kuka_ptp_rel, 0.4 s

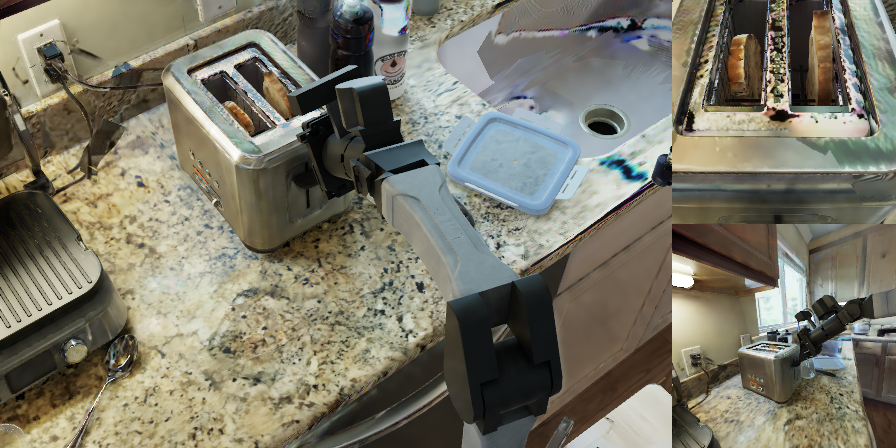R joints -17 97 89 -27 -12 -9, 466 -109 158, 83 -4 -56, -4 -100 1, 0. Camera -186 355 1025, 51 -38 -77, -60 -80 0

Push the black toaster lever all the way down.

PTP_REL {A1 0.05, A2 -0.11, A3 -0.47, A4 0.37, A5 0.06, A6 0.41}
